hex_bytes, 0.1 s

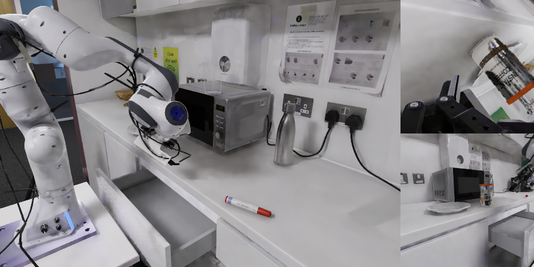R -178 375 946, -33 54 78, -80 -60 8, 88. Camera 483, 0 35 94, 100 0 0

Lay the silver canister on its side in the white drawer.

7348318DD7FC83362C001
